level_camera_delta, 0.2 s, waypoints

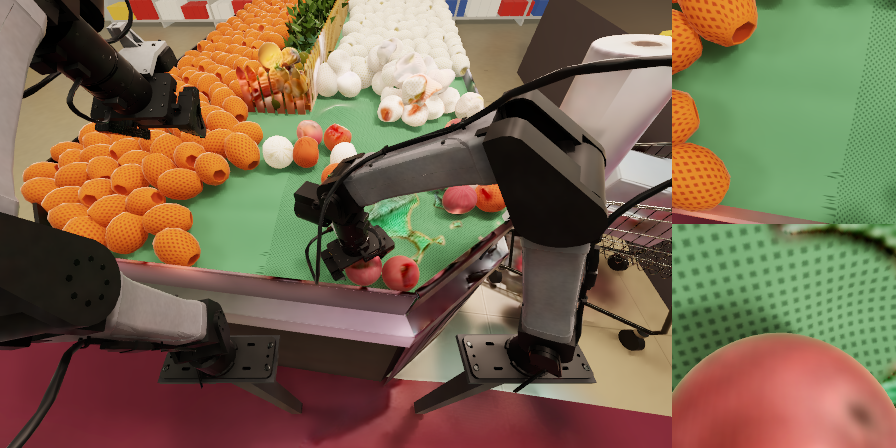R 33 524 307, 15 99 5, 88 -16 44, 93. L -278 235 397, -1 88 47, 100 1 -1, 94. Camera 511, -3 78 63, 100 4 0

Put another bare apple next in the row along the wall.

R500496500500500500501 L500500500
